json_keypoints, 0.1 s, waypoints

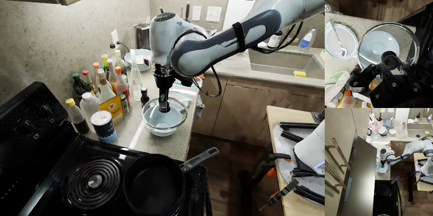R 659 76 190, -1 -2 -100, -17 99 -1, 35. Camera 511 591 686, 21 -69 -69, -96 -29 0
{"arm": {"points": [660.2, 78.1, 310.2, 663.5, 49.2, 190.6, 654.3, 103.0, 189.8]}}

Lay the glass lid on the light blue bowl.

{"arm": {"points": [674.5, 45.4, 256.6, 675.9, 35.6, 136.6, 672.6, 55.4, 136.7]}}
